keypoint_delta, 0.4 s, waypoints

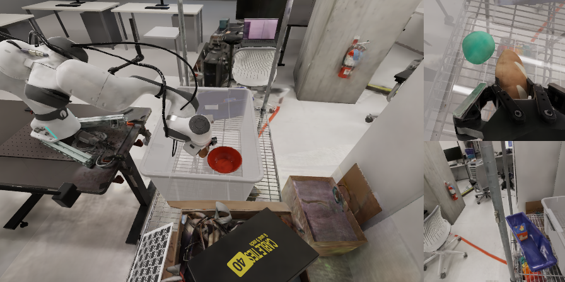R -47 690 650, -1 85 52, 99 -5 10, 51. Camera 720, 0 71 70, 100 0 0

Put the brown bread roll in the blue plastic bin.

R511362529545507490465514475
